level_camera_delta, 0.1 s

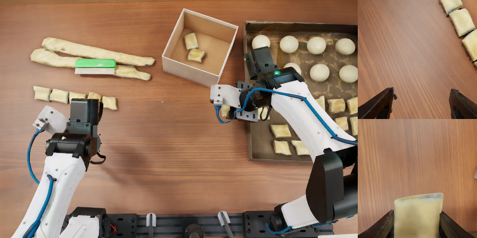R 141 816 276, -36 93 5, 9 -2 100, 39. L -306 793 200, -55 77 31, 51 2 86, 52. Camera 919, -1 96 29, 100 1 0

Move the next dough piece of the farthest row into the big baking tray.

R539503480498493502499 L500500500500500500501
